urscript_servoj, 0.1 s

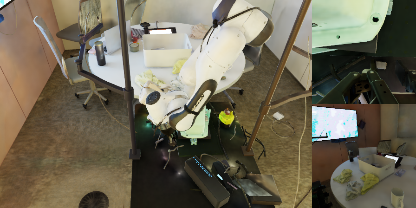R joints 60 -29 99 -170 64 133 1, -164 105 47, 16 -32 -94, -99 -7 -14, 35. Camera -951 201 955, 76 0 -64, 0 -100 0
servoj([1.0443, -0.5092, 1.7357, -2.9700, 1.1242, 2.3280, 0.0109])
rq_move(152)

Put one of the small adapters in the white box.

servoj([1.0355, -0.5229, 1.7454, -2.9780, 1.1578, 2.3462, -0.0041])
rq_move(151)
